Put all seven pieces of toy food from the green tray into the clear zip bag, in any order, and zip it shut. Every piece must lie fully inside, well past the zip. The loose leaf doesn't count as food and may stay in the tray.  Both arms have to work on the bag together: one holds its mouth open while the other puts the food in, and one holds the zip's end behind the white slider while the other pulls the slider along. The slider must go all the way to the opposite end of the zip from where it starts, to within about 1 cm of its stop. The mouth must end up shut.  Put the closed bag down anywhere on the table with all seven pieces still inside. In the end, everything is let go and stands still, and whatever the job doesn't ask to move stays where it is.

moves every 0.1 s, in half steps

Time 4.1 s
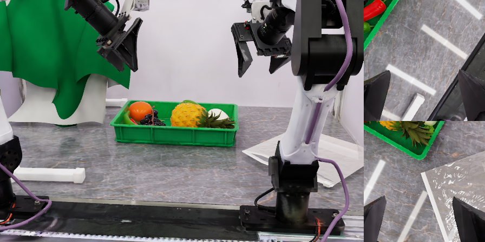C520 R543560503471567568592500539085 L468558500565574519548480415084

R503510497502498496500 L506500507504492500500
R507520494501498492500 L511502511507486499500
R516550483507492479500 L527502529519466495500
R526566478514488467500 L543496542530450491500
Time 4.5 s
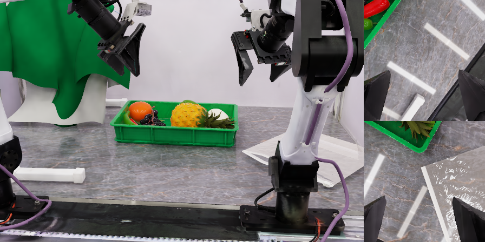C520 R544567501473571565592499540085 L469562501561575525555483418084

R535586473522484453476 L555486560543430485500
R539590479527480446476 L561472577553418481500
R543594485531478441460 L561466593559406479500
R547594491532476438470 L560462601560402475500
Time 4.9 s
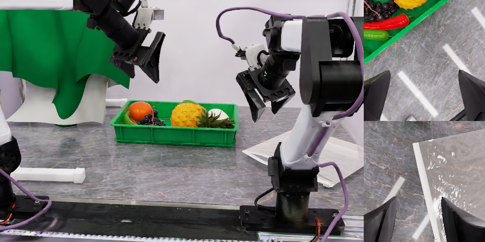C520 R549587491482574565584478549047 L478564506550566556576498435084

R550590495535476437471 L555466601558402476500
R549586497535476437488 L546476597555404477500
R547574502536478439495 L531476578545420480500
R543566505535480443500 L518460562539436479500
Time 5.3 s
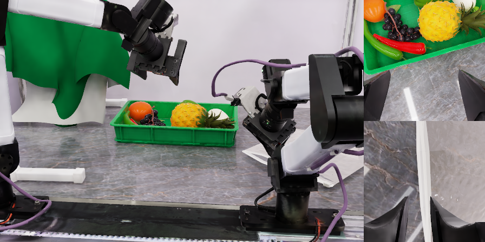C520 R555608485493572569568453556027 L485568516525552582594509466084

R535536515532484455500 L508442544531456478500
R526514520527490466500 L504432532524470478500
R517486527524494478500 L504442521517482479500
R510474528521496487500 L505456513513488484500
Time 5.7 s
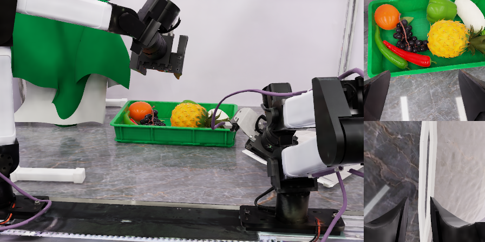C520 R558614484499567574556439555027 L485565520516544589598507479084

R505474524516498492500 L507462509510492487500
R503480519513500495500 L508464508509494489500
R505484515510502498500 L508468506508496490500
R504484512508502497500 L507476503506498492500
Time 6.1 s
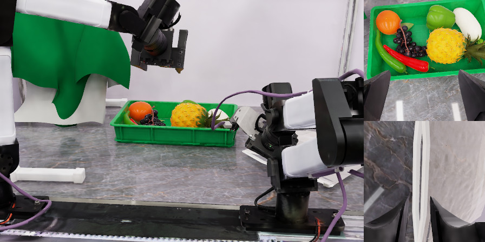C520 R558612486500564577555436554027 L486561521515540590598503482084

R502488510507500499500 L504488502
R501490507
R500492506
hold
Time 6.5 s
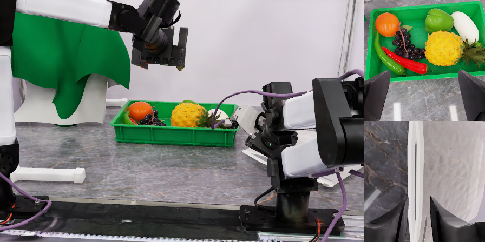C520 R559611487501562578554434552027 L486560521515539591598502482084

hold
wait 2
R499510502
R500518504
R499528508
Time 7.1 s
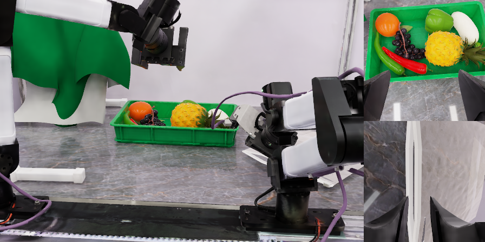C520 R559612488501562579554434551027 L486560521515539591598502482084

R499534508
R500526511
R505510515
R512498522506498500500
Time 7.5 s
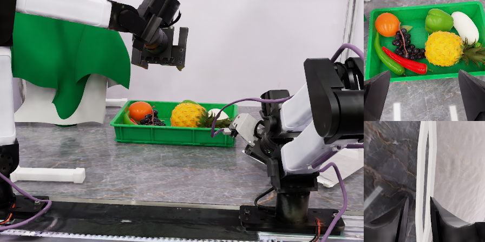C520 R559617488501565576554435554027 L486560521515539591598502482084

R518496525
R517498527
R512496529503494503500
R503494525503492503500
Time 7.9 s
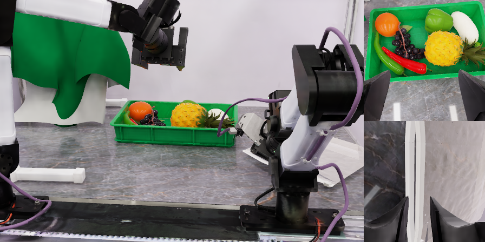C520 R564617491504564577554434552027 L486560521516539591598502482084

R497490518505492504500
R488496508503492503489
R485498505500494504489
R485502500500496504485
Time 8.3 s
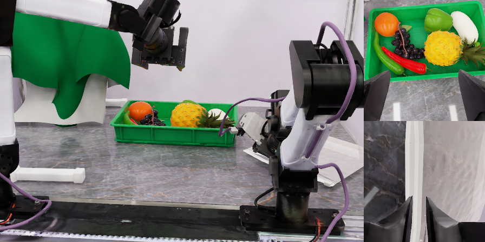C520 R564617492503563577554433552016 L487561521516539591598502482084

R486504498500496504492
R486506496500496504486
R487508495500498504491
R489508495
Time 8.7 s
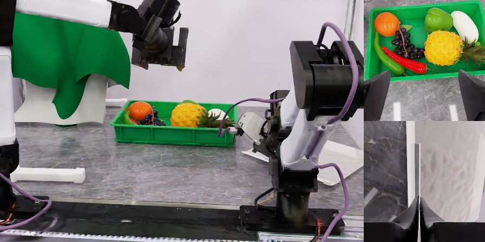C520 R563617492502563578553433552001 L486561521516539591598502482084

R490510494
R492508494
R493508495
R493508495
